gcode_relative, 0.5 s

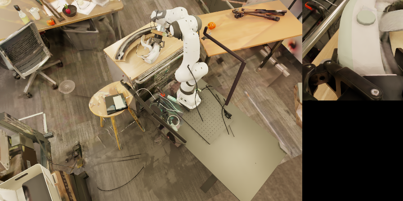R -36 -460 214, 67 39 -63, 51 -86 0, 87. Camera 778 449 1584, -30 -35 -89, -76 65 0

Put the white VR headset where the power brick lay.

G91 G1 X-0.1 Y-0.1 Z1.7 A0.5 B0.1 C0.2 S42.4
